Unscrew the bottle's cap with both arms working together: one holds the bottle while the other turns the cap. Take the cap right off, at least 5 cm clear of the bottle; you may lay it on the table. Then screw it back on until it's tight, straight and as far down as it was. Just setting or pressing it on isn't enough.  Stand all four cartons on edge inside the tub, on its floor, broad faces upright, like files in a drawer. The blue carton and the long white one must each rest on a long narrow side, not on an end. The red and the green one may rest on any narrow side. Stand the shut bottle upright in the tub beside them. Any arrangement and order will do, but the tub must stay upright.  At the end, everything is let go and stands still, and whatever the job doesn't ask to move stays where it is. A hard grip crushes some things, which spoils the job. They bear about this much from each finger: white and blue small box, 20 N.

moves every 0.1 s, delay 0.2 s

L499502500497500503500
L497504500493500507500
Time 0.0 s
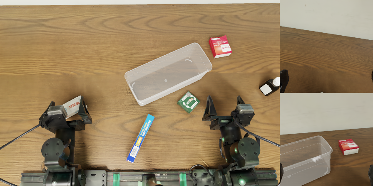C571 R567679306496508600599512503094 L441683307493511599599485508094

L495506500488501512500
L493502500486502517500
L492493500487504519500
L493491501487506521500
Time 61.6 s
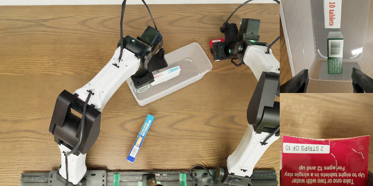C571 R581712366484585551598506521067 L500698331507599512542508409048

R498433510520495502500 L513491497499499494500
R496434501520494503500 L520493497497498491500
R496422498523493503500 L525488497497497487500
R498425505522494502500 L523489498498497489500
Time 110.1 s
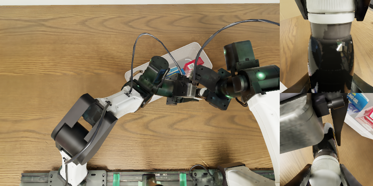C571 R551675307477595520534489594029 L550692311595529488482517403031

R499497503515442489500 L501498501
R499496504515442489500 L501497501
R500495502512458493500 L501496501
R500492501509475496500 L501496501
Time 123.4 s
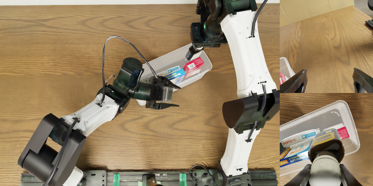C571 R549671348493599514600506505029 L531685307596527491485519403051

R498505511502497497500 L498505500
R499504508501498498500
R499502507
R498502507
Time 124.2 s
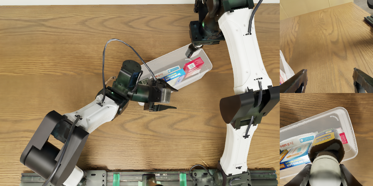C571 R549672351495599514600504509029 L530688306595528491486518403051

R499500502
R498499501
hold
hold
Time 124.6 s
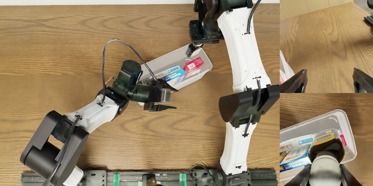C571 R549673351496599515600503508029 L530688306595528491486518403051

hold
hold
hold
hold
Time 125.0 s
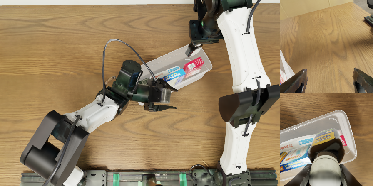C571 R549672351496599515600503509029 L530688306595528491486518403051

hold
R499507502499500499500
R499514505497500499500
R498527506494500498500
R499537507491500498500
R500542502489500497500
R501542498488500497500
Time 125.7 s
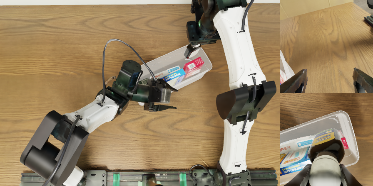C571 R548680353497600509600502509029 L530688306595528491486518403051

R501528496492500498500
R501527496494500498500
R501528496495500499500
R501526495495500499500
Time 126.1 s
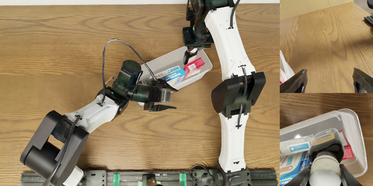C571 R548690354499600501600501509029 L530688306595528491486518403051

R502523495496500499500
R502520496
R502519495
R502514494
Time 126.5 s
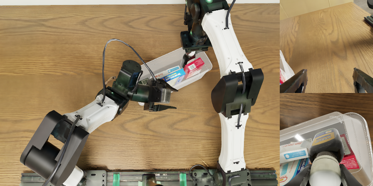C571 R548697354499600499600501509029 L530688306595528491486518403051

R501509497500500500500
R501506500
R501504501502500500500
R500505502503500500500
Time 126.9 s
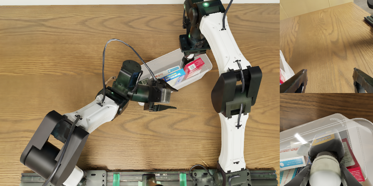C571 R548702354499600498600501509029 L530688306595528491486518403051

R500506502
R501506500501501500523
R502506498500501500523
R502505495498501500513
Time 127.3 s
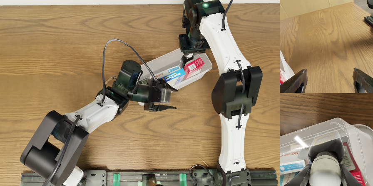C571 R547702357499600502600501509039 L530688306595528491486518403051

R502504494
R502504494
R502504494
R502502496
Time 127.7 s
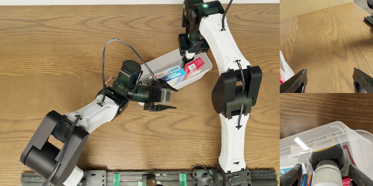C571 R547703356499600502600501509051 L530688306595528491486518403051

R501498498
R501497500
R501497500
R501496500
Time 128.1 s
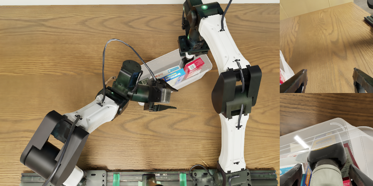C571 R548704355499600500600501509051 L530688306595528491486518403051

R501496500
R500496500
R500495501
R500495501
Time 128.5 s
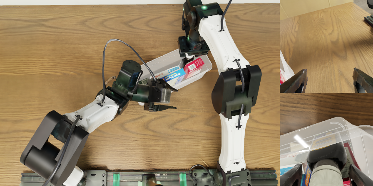C571 R548705355499600499600501509051 L530688306595528491486518403051

R500496501
R500498500
hold
hold
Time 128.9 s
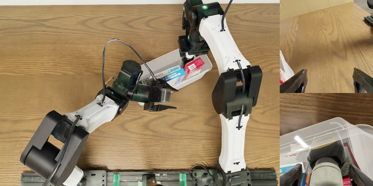C571 R548703355499600500600501509051 L530688306595528491486518403051

R500495500502499500500
R500492500
R500484500503500501500
R500478500504500501500
R500466499506500501500
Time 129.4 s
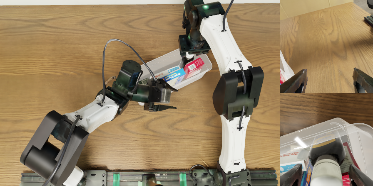C571 R548701355499600503600501509051 L530688306595528491486518403051

R501455500507500501500
R501451502507500501500
R500451504508500502500
R499469504506500501500
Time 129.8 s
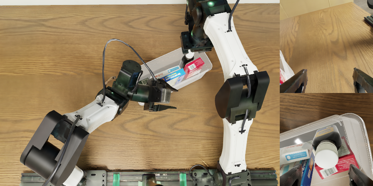C571 R548690354498600507600501509051 L530688306595528491486518403051

R499485503503500501500
R500495502
R500498502
R500499503
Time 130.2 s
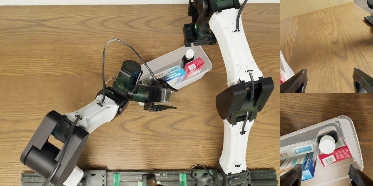C571 R548682355497599512600502509051 L530688306595528491486518403051

R500501503
R500503502
R500506502
R500507501
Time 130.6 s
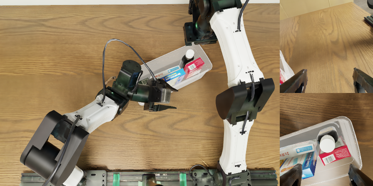C571 R548680355497599514600502509051 L530688306595528491486518403051

R500507501
R500508501
R500507500
R500504500
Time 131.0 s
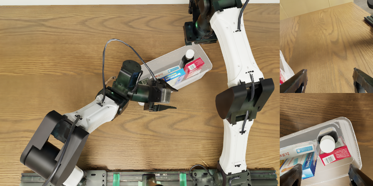C571 R548681355497599513600502509051 L530688306595528491486518403051

R501502499
hold
hold
hold
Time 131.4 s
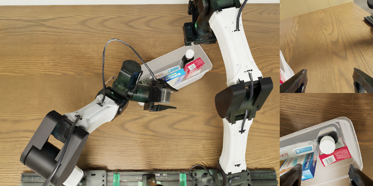C571 R548682355497599512600502509051 L530688306595528491486518403051

hold
hold
hold
hold
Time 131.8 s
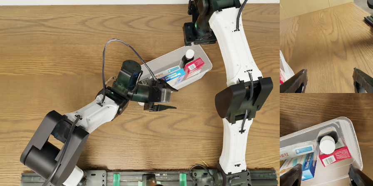C571 R548682355497599512600502509051 L530688306595528491486518403051

hold
hold
hold
hold
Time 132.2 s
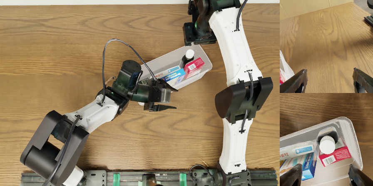C571 R548682355497599512600502509051 L530688306595528491486518403051

hold
hold
hold
hold
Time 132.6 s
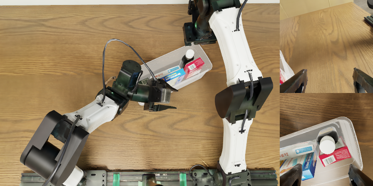C571 R548682355497599512600502509051 L530688306595528491486518403051

done
